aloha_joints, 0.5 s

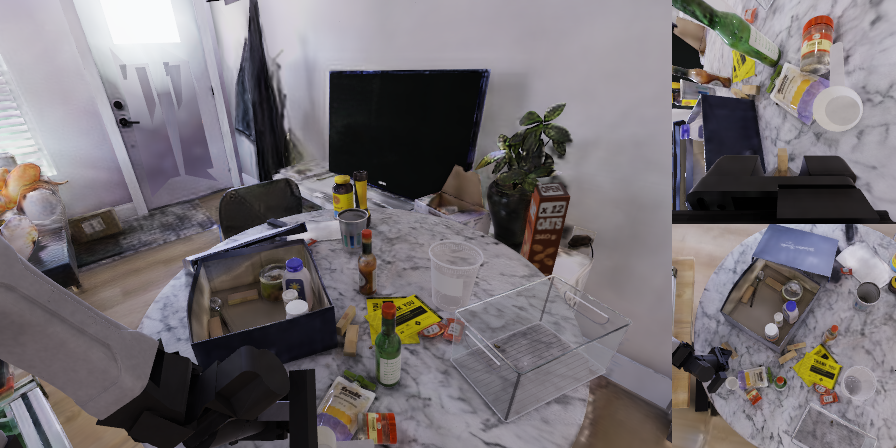R joints -36 96 35 5 -30 30, 306 -93 56, 68 13 -72, -58 -51 -64, 12. Camera 131 -427 554, 67 58 -45, 63 -78 -6
[-0.627, 1.683, 0.605, 0.093, -0.526, 0.519, 0.16]

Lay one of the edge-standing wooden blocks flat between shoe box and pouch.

[-0.680, 1.731, 0.477, 0.315, -0.656, 0.564, 0.00]
